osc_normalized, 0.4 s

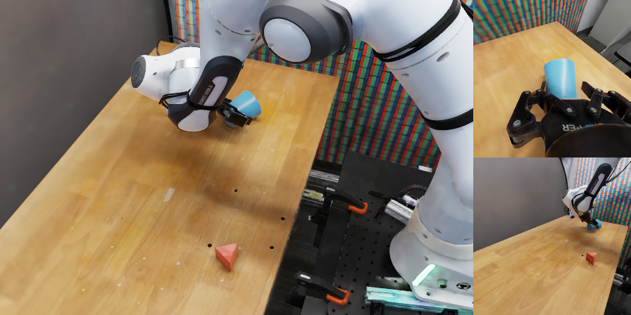R 509 -272 33, -44 -61 -66, -84 54 6, 84. Camera 170 562 822, 26 -63 -73, -92 -39 0

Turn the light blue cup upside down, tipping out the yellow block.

[0.000, 0.003, -0.009, -0.040, 0.030, 0.003, -1.00]
